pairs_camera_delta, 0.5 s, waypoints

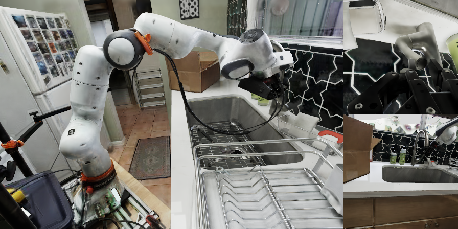R 464 -94 753, 62 46 64, -44 -46 77, 27. Camera 707, -12 -89 -44

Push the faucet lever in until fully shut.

position x=-22 y=-5 z=-15 rotation rx=+0.1 ry=-0.7 rz=+0.6 grip=+2
